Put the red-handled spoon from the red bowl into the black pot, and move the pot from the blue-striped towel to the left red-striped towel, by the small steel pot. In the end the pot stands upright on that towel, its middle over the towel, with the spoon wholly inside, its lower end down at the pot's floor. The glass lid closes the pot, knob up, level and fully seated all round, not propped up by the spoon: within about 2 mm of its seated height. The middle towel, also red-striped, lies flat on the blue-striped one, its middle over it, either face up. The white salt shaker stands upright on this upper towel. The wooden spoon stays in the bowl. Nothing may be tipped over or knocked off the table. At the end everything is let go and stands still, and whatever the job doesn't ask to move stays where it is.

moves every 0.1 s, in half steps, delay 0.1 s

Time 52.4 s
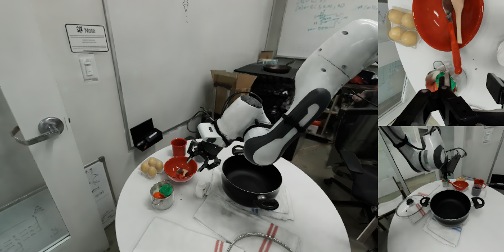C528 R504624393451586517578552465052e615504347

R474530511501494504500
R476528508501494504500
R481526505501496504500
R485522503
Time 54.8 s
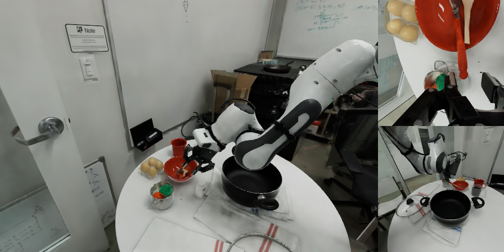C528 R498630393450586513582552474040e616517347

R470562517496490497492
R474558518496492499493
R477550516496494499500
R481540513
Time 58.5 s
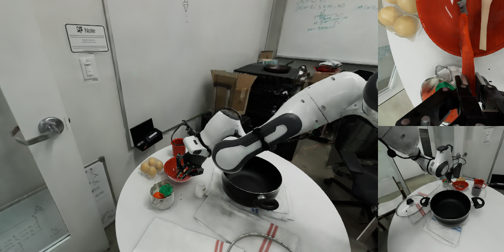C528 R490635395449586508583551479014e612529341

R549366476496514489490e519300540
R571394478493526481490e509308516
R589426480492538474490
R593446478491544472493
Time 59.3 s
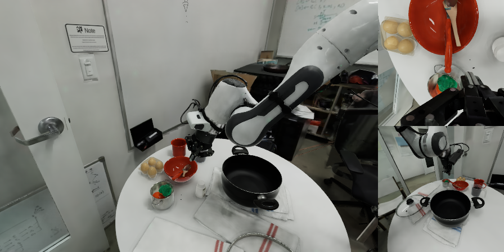C528 R504616395467593516582536455000e612497342

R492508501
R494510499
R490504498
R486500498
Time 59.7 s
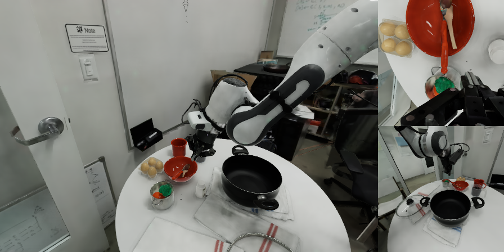C528 R505617395467593515582536456000e612497342

R484498497
R484498497
R464518487505506515531
R445540480510512524531
R453542479510512522528
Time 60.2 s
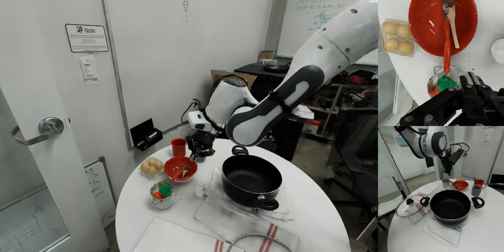C528 R502617395463591517579541455013e610499341

R445556476512514525518
R439558479515518527508
R443546488514516525500
R443550492514514523500
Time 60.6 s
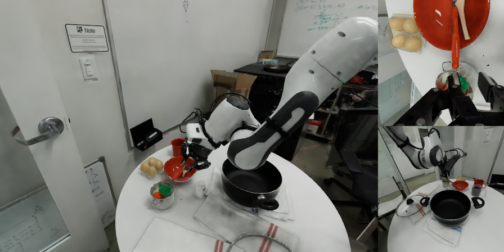C528 R495626391454585525571552452031e604507335

R440550495512514523500
R454536506509510518500
R459538513506506513500
R464536518504504509500
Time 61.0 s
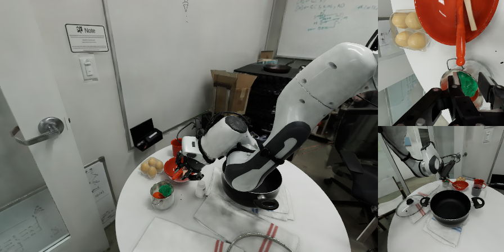C528 R489633388450581530565559452031e600518329

R469534527503504507500
R473534524501504504500
R476532520
R482522519
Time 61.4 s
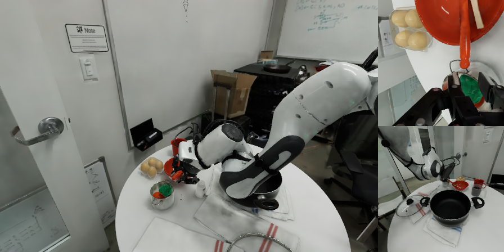C528 R485638390448579532563561452031e601529328

R484518520
R489518518
R491516517
R491518515
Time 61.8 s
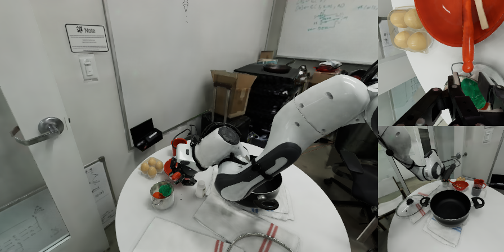C528 R484639392448579532563561452031e602536327

R489518514
R491516515
R494512513
R498508510
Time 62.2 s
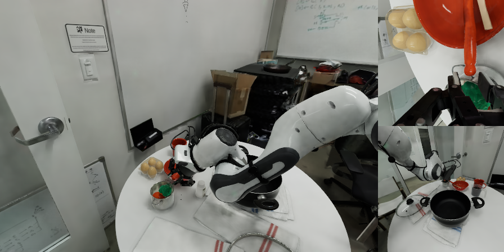C528 R482641393448579532562561451031e604542325

R499506506
R498504502
hold
R500504500
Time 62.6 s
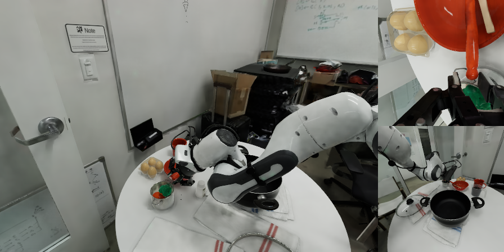C528 R481640394447578532562562451031e605545324

R505512497
R511520496
R515526495
R515526495
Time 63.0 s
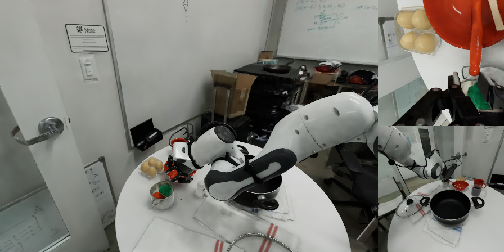C528 R480639394447578533562562452031e604545323

R513524494
R511520494
R507516495
R507512495
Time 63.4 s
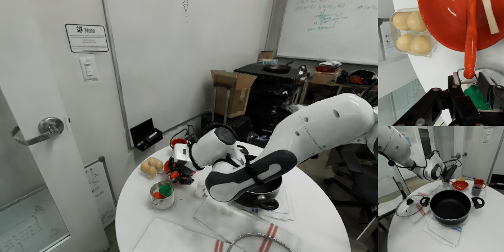C528 R482641394448579533562561452031e605546323

R503508494
R501504496
hold
R498492502
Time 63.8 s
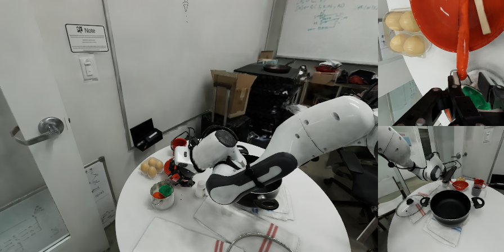C528 R483643393448579532563561451031e605547323

R497492504
R495488505
R488480508
R488478508
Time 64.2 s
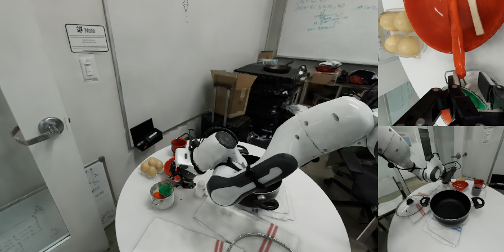C528 R484645393449580532563560451031e605547323

R488478508
R489478506
R489480506
R491482504
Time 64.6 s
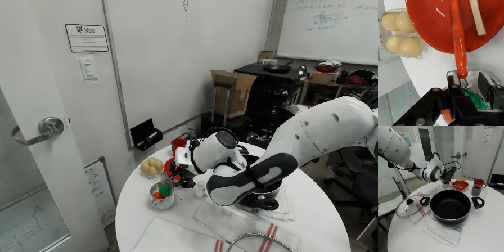C528 R483644393448579532563561451031e605547323

R491484504
R493488503
R495492503
hold
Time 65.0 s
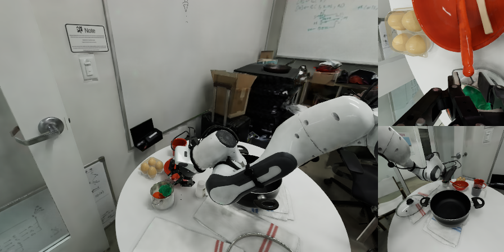C528 R482642393447579532562562452031e605547323

hold
R502504498
R502504498
R502504498
R502504498
R502504498
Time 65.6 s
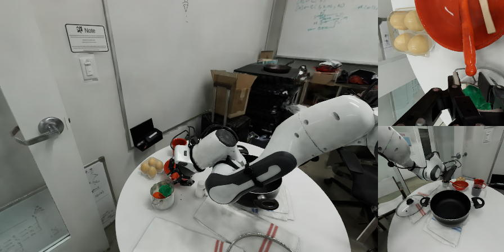C528 R482642394447579532562562452031e604546323

hold
hold
hold
hold
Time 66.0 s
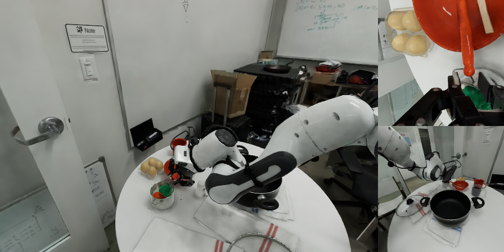C528 R482642394448579532563561451031e605546323

hold
R505500505
R509502508
R512506510
R514508511
R517512509
R515514507
R513512504502496498500
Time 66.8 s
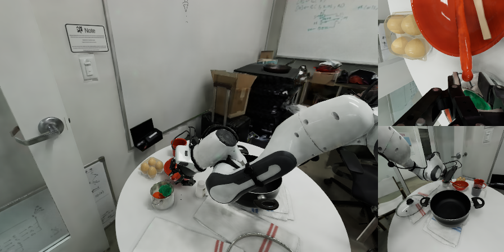C528 R484643395449579532563561451031e605546323

R512510502505490497500
R512510500507484493500
R514508501508480491500
R514506501508480489500
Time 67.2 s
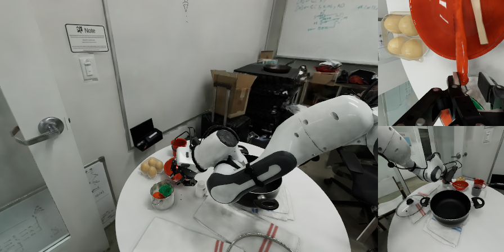C528 R485644395449580532568560457031e605546324

R514504501506478487500
R513500498504480489500
R513500496502484488500
R515500497500486490500
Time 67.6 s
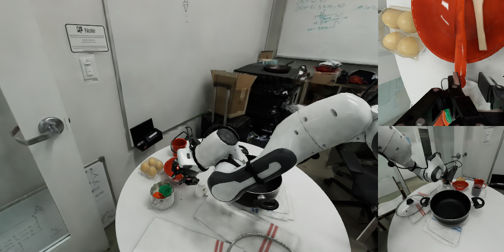C528 R487645396451581531574558466031e605545325

R515500495498486489500
R516500493498486489500
R516498493498486489500
R516498493497486491500
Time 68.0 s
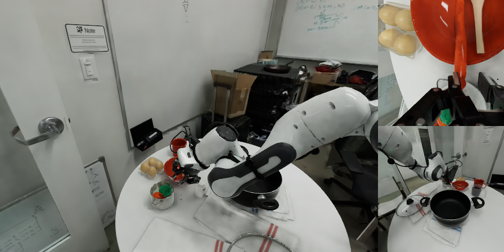C528 R488645396453584528579554470031e605542327

R516498493496488491500
R516498493496488491500
R516498493498488489500
R516498493498486489500e496464513
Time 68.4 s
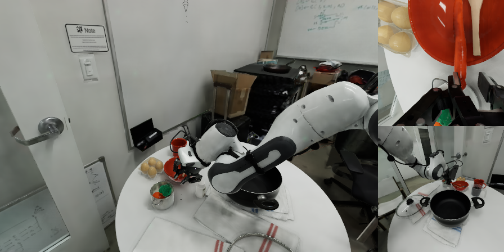C528 R490645396456586525583550474031e605539329

R516498491498486489500
R516498491497488491500
R518498493497488491500
R515498495497492493500
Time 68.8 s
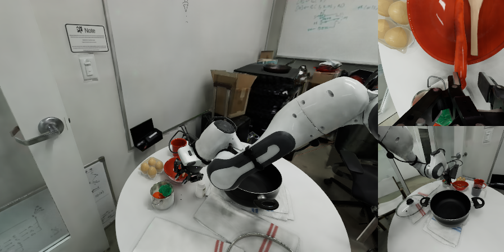C528 R491645396458588523586547480031e604536329

R513498496497496495500
R509498496
R505498493
R505498493
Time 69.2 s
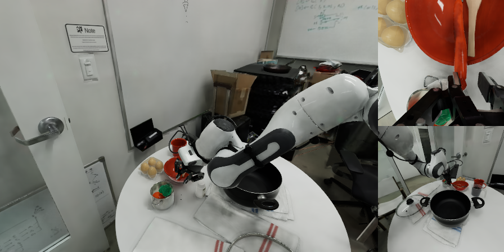C528 R492645396459588522587545481031e604535330

R505498495
R505498497
R503496496
hold
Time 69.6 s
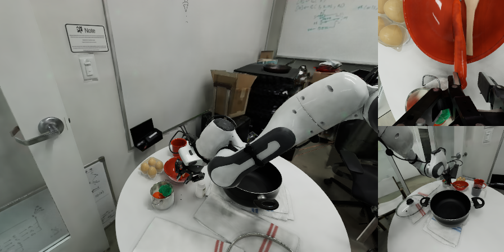C528 R493645395459589521587545480031e604534331

hold
hold
hold
hold
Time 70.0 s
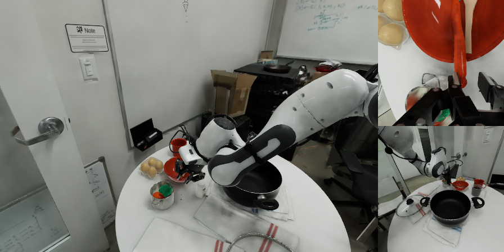C528 R493645395460589520587544480031e604533331

R497502504
R497500504
R497500504
R497500504
R495502505501498506500
R491502506500496512500
R490504508499496516500
R490508508498496520500
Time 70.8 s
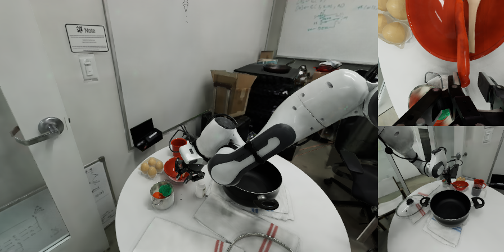C528 R491644395455587519586548481031e605534332

R492512509498496520500
R490514508498498520500
R492514511499498518500
R490512512499498518500
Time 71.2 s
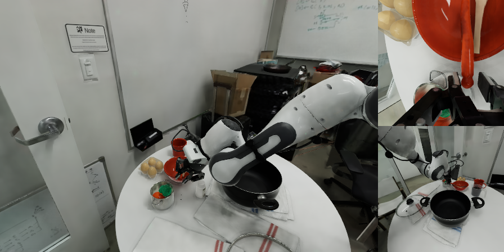C528 R490644395448584516582554482031e607536334

R493512515500500512500
R495514517503502509500
R499516518
R499516514
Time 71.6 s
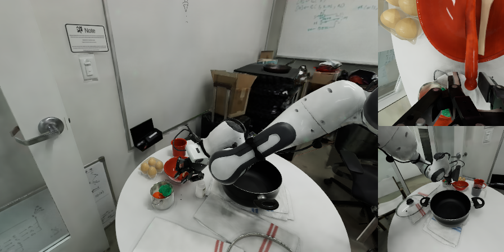C528 R489644396444581514579558482031e609539334

R500516512
R500514510e494530475
R501512508
R499512506
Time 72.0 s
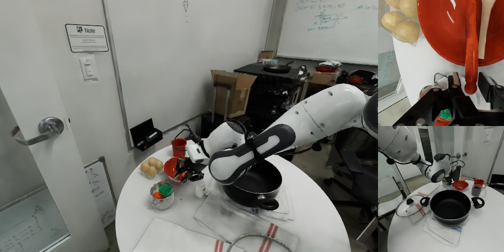C528 R490645397443581515579559482031e609541333

R497510504
R499508506
R498502510
R499496514
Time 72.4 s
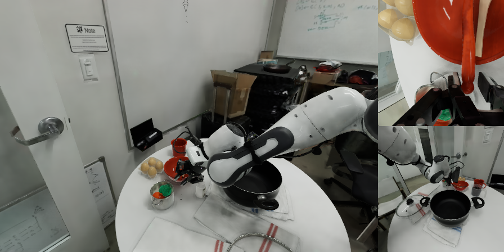C528 R489647395443581515579559482031e608543331

R499492514
R500494510
R501498504
hold
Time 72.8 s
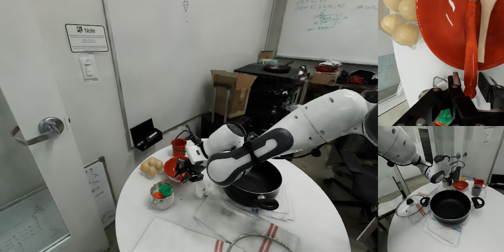C528 R489646398443580517578559482031e608544330

R501502496
R501502494
R501502496
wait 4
R500500498498500500469
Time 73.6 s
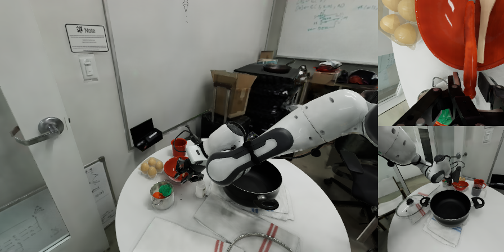C528 R489646397443581516579559482031e608544330

R500500498498500500469
R500500498498500500472
R500498498500500500483
R500498498500500500487
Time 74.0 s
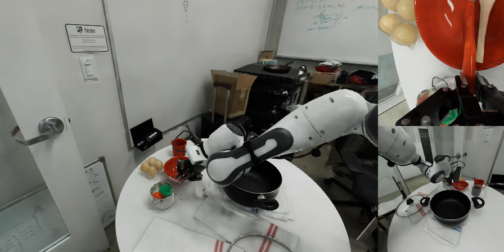C528 R489646397443581516579559482014e608544330

R500498498500500500487
R500498498500500500487
hold
hold
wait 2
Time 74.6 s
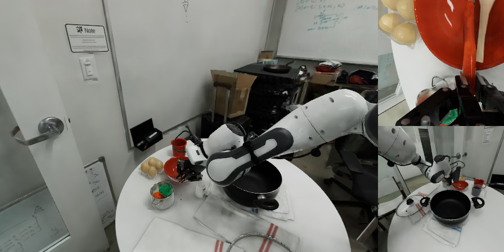C528 R489646397443581516579559482014e608544330

hold
R501498504
R501498504
R501498504
